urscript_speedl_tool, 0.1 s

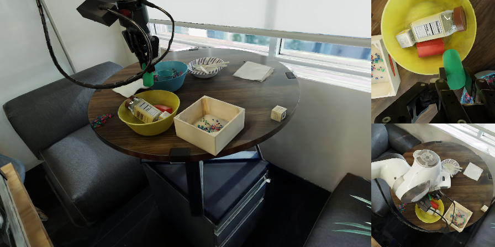R -131 221 562, 2 100 6, -65 -4 76, 29. Camera 386, -7 61 79, 99 12 0

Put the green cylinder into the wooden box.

speedl(in_tool([-0.111, -0.216, 0.010, 0.06, -0.03, 0.97]), a=5)
rq_move(254)
